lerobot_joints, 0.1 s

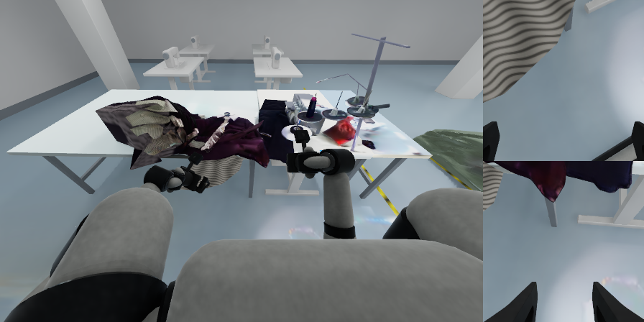R joints 15 5 -7 -149 18 89 19, 489 -143 276, 70 6 -71, 7 -100 -1, 37. L joints 14 47 5 -130 22 57 -24, 493 246 160, 54 -31 -79, -49 -87 0, 89. Torso joints 652. Base. Camera 64 57 706, 71 0 -70, 0 -100 0
{"right_j1.pos": 14.7, "right_j2.pos": 4.8, "right_j3.pos": -6.5, "right_j4.pos": -149.1, "right_j5.pos": 18.4, "right_j6.pos": 89.3, "right_j7.pos": 19.2, "right_grip.pos": 41, "left_j1.pos": 14.1, "left_j2.pos": 47.4, "left_j3.pos": 5.4, "left_j4.pos": -129.8, "left_j5.pos": 22.4, "left_j6.pos": 56.9, "left_j7.pos": -24.2, "left_grip.pos": 99, "t1.pos": 651.6, "forward.pos": 0.0, "left.pos": 0.0, "turn_left.pos": 0.0}

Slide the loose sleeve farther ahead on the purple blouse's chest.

{"right_j1.pos": 14.7, "right_j2.pos": 4.8, "right_j3.pos": -6.5, "right_j4.pos": -149.1, "right_j5.pos": 18.4, "right_j6.pos": 89.3, "right_j7.pos": 19.2, "right_grip.pos": 40, "left_j1.pos": 14.2, "left_j2.pos": 47.3, "left_j3.pos": 5.4, "left_j4.pos": -129.8, "left_j5.pos": 22.4, "left_j6.pos": 56.8, "left_j7.pos": -24.1, "left_grip.pos": 99, "t1.pos": 651.6, "forward.pos": 1.7, "left.pos": 0.0, "turn_left.pos": 0.0}
